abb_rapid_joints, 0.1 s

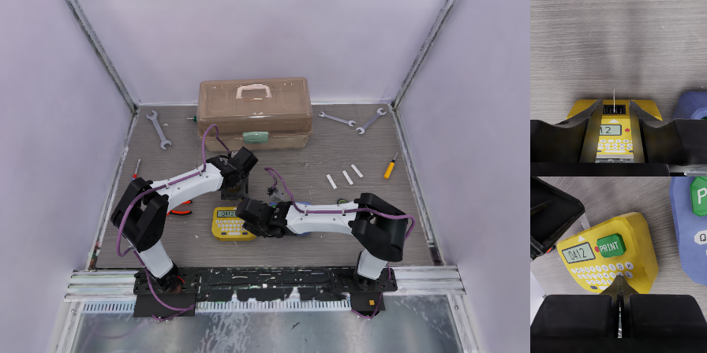R joints 68 97 57 -21 20 91, 170 55 59, 48 31 -82, -34 -80 -49, 0. L joints -41 99 67 -42 -14 -38, 271 97 62, 35 0 -94, -1 -100 -1, 36. Camera -171 -9 972, 50 1 -87, -1 -100 -1
T_ROB_R: MoveAbsJ [68.0,96.7,57.0,-20.9,19.7,90.6], vmax, fine, tool0;
T_ROB_R: g_MoveTo 0.0;
T_ROB_L: MoveAbsJ [-41.3,99.1,67.1,-42.1,-14.3,-38.3], vmax, fine, tool0;
T_ROB_L: g_MoveTo 35.8;

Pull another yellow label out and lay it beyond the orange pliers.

T_ROB_R: MoveAbsJ [68.0,98.1,55.9,-24.4,19.7,89.9], vmax, fine, tool0;
T_ROB_L: MoveAbsJ [-41.1,99.2,66.8,-41.9,-14.3,-38.2], vmax, fine, tool0;
T_ROB_L: g_MoveTo 35.4;
